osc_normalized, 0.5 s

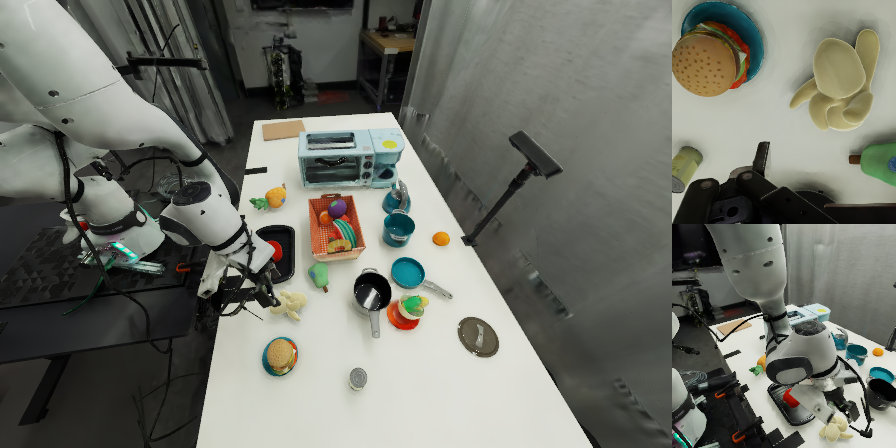R 436 -247 141, 28 -15 -95, -4 99 -17, 89. Camera 549 -558 763, 10 64 -76, 99 -15 0

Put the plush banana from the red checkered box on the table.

[-0.005, -0.001, 0.009, 0.005, 0.002, -0.008, -0.99]
